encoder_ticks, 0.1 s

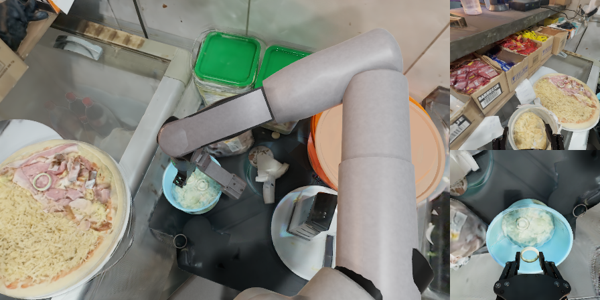R joints 97 51 -119 -110 -33 -40 54, 368 -179 134, 12 4 -99, -28 96 0, 35. L joints 73 64 -100 -116 -69 56 -43, 365 421 451, 74 -33 -59, -40 -92 1, 70. Camera 123 -92 885, 29 -25 -92, -67 -74 0
3156,2632,697,792,1672,1595,2658,35,2876,2773,910,734,1266,2690,1560,70

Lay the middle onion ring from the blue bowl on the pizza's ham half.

3160,2634,700,789,1672,1597,2660,32,2876,2773,910,734,1266,2690,1560,70
